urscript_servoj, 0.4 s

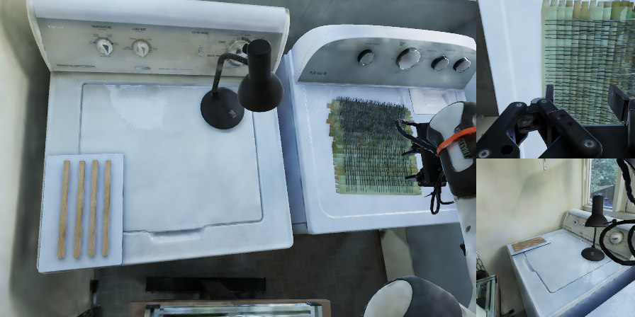R joints -15 17 -27 -106 9 121 42, 482 -395 192, 0 0 -100, 100 4 0, 61. Camera 278 222 875, 26 -20 -95, 2 -98 21
servoj([-0.2541, 0.2914, -0.4746, -1.8492, 0.1640, 2.1160, 0.7333])
rq_move(77)

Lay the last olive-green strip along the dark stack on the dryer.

servoj([-0.2537, 0.2977, -0.4762, -1.8453, 0.1655, 2.1160, 0.7323])
rq_move(74)
